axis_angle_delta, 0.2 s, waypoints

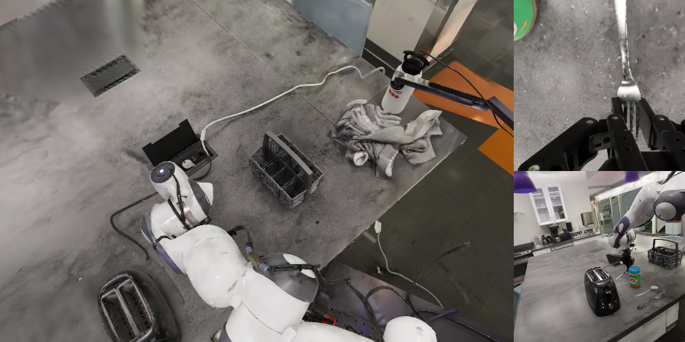R 632 -223 56, -14 -5 -99, 94 -32 -12, 21. Camera 274 85 1219, 20 -42 -89, -91 -42 -1

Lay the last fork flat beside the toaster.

position: 0.5 1.7 -2.5; rotation: 0.61 0.01 0.79 1.5; gripper: 0.0
